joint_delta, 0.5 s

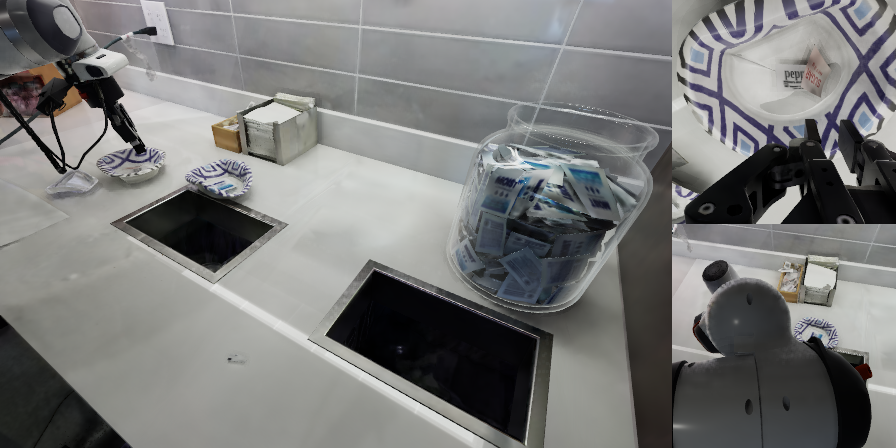R joints 1 20 25 -119 -33 144 74, 576 241 56, 22 -9 -97, 43 90 2, 21. Camera 233 -568 395, 66 45 -60, 57 -82 2

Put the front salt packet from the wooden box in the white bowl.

R464554505640568403380501
